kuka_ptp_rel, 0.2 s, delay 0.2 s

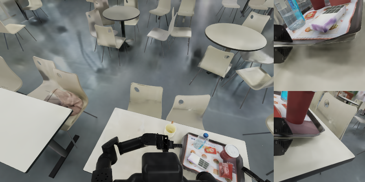R joints 45 -40 -70 -69 -43 63 75, 156 -668 58, 78 34 -52, -25 -59 -76, 10. L joints -50 14 -77 -94 -58 -18 -38, 327 -255 57, 14 -79 -59, 23 61 -76, 10. Camera -55 78 1170, 66 0 -75, -1 -100 -1

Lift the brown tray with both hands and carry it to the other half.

R: PTP_REL {A1 0.97, A2 0.17, A3 -1.82, A4 -2.00, A5 -0.70, A6 2.12, A7 -0.47}
R: GRIP(0.0)
L: PTP_REL {A1 -0.58, A2 0.22, A3 0.76, A4 -1.32, A5 1.22, A6 0.01, A7 -1.59}
L: GRIP(0.0)
